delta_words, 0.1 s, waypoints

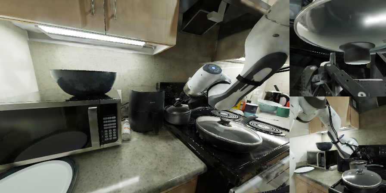R 252 186 657, -11 67 74, -92 21 -33, 69. Camera 331, 1 21 98, 100 -3 0

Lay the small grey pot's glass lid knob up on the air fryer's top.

R left 1 up 1 near 1 tipaway 1 close 39
